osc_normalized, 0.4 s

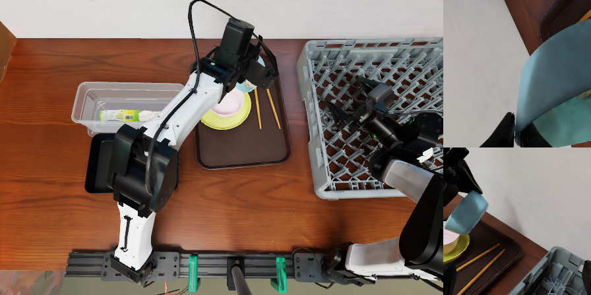R 413 -265 215, 79 61 -3, 60 -76 24, 90. L 549 -38 187, 71 -39 -58, -43 42 -80, 4. Camera 64 36 792, 33 1 -94, 1 -100 0

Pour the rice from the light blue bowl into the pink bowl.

[0.000, 0.000, 0.000, 0.000, 0.000, 0.000, -0.99, -0.056, 0.135, -0.019, -0.277, -0.195, 0.123, 1.00]
